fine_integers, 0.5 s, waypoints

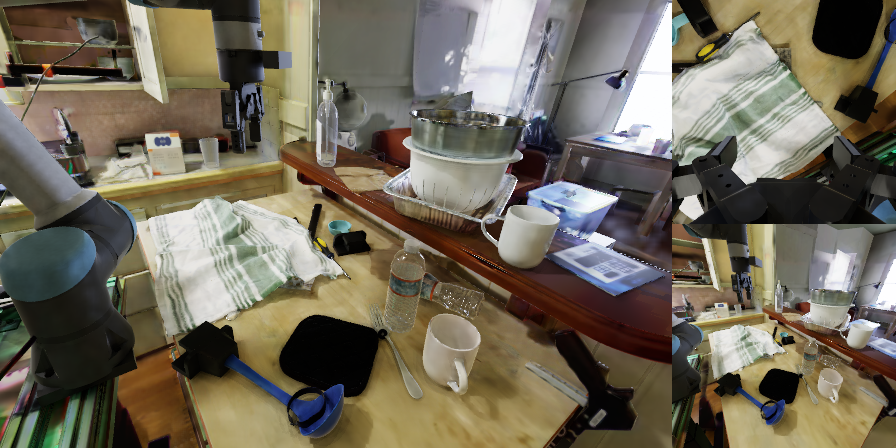R 332 -5 340, 1 -1 -100, -66 -75 0, 85. Camera 103 -602 495, 53 71 -46, 82 -58 5
33241,-455,33964,29305,-11061,233,8488

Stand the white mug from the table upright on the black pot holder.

36165,-7935,31151,28537,-12891,211,8420
